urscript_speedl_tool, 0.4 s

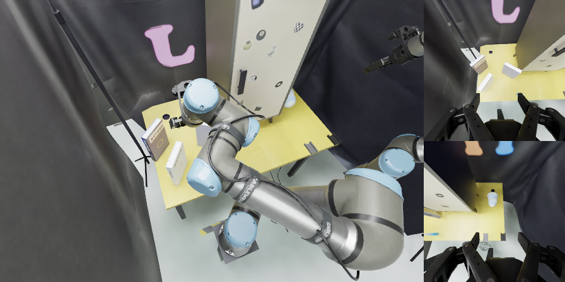R 733 604 780, -15 89 43, 93 -2 37, 88. L -76 592 463, -17 87 46, 94 1 34, 87. Camera 1173, 0 84 54, 100 0 0

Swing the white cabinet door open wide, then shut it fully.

speedl(in_tool([0.145, -0.155, 0.056, -0.08, 0.03, 0.01]), a=5) # right
rq_move(0) # right
speedl(in_tool([0.000, 0.000, 0.000, 0.00, 0.00, 0.00]), a=5) # left
rq_move(1) # left
